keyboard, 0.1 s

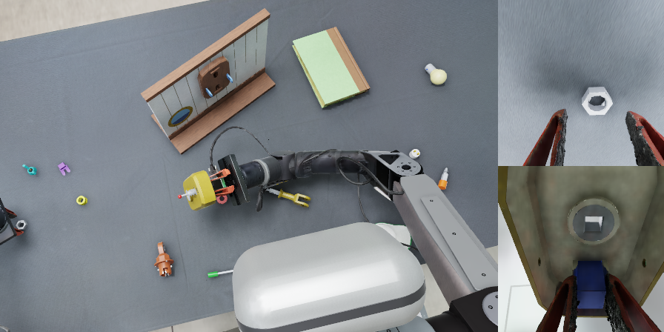R -84 796 173, -74 -56 -38, 33 19 -92, 18. L -581 995 124, 2 100 2, -52 0 85, 41. Camera 1029, 0 96 27, 100 0 0

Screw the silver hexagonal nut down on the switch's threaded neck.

R> x18 L> f4 x1
